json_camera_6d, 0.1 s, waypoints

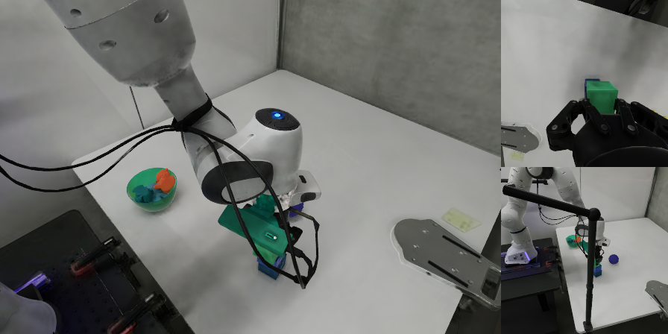R 42 180 644, 0 75 66, -84 -35 40, 48. Camera 705, 0 -73 -68
{"arm": {"position": [0.042, 0.180, 0.644], "rotation": [-0.537, 0.561, -0.631, -0.844, -0.354, 0.403], "gripper": 0.048}}

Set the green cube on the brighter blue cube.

{"arm": {"position": [0.052, 0.175, 0.651], "rotation": [-0.532, 0.579, -0.618, -0.847, -0.363, 0.389], "gripper": 0.008}}
